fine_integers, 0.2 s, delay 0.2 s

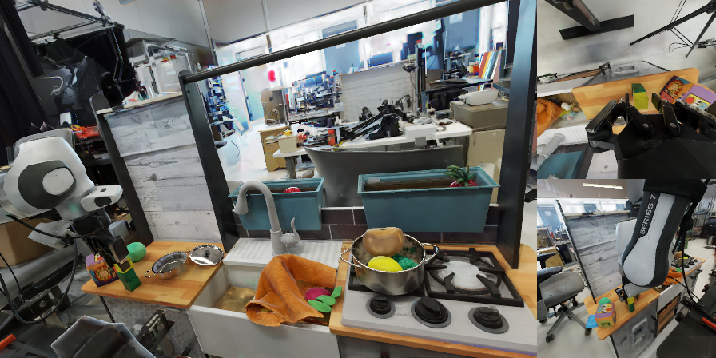R 537 245 194, 11 -1 -99, 11 99 1, 55. Camera 188 -407 537, 85 42 -31, 38 -90 -20
53655,24543,19450,1739,30311,14,5512

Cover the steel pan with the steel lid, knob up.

54035,23566,23740,1745,30229,218,4092
